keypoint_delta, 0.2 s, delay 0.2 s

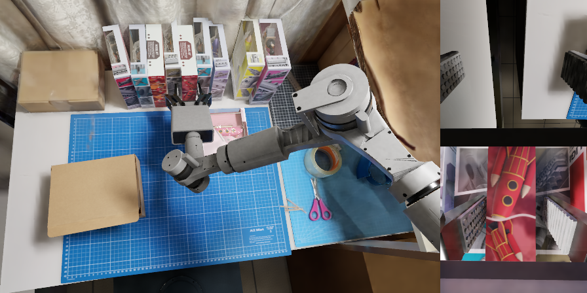R -6 680 377, -9 46 88, -99 0 -10, 53. L -489 617 84, 1 100 -1, 99 -1 13, 81. Camera 775, 12 95 29, 99 -13 0

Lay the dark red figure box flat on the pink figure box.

R502501500489501498511501500
